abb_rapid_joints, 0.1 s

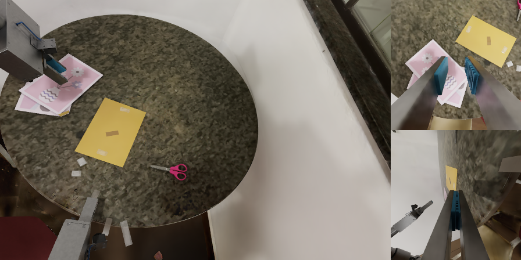R joints 82 -102 56 91 -12 -22 -94, 382 -67 51, 77 52 -36, -29 -22 -93, 1. L joints -125 -76 136 -102 -26 86 -20, 525 216 120, 43 -27 -86, -53 -85 0, 26. Camera 313 -204 666, 54 14 -83, 62 -74 28
T_ROB_R: MoveAbsJ [82.5,-102.2,55.7,90.9,-11.7,-22.5,-93.7], vmax, fine, tool0;
T_ROB_R: g_MoveTo 0.5;
T_ROB_L: MoveAbsJ [-124.7,-76.3,135.8,-102.4,-25.9,85.9,-19.8], vmax, fine, tool0;
T_ROB_L: g_MoveTo 25.6;

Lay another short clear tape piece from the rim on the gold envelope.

T_ROB_R: MoveAbsJ [100.6,-103.9,52.9,90.1,-4.1,-47.7,-91.5], vmax, fine, tool0;
T_ROB_R: g_MoveTo 0.0;
T_ROB_L: g_MoveTo 25.9;
